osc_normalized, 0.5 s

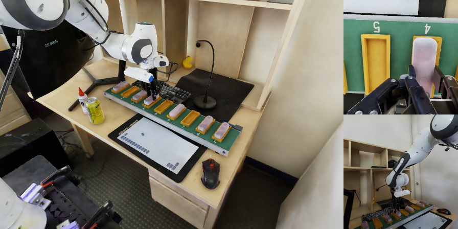R 675 85 82, -1 -1 -100, -2 100 -1, 29. Camera 86 -468 632, 62 45 -64, 58 -81 -1

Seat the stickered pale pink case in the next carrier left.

[-0.007, -0.003, -0.019, 0.000, 0.000, 0.000, 0.99]
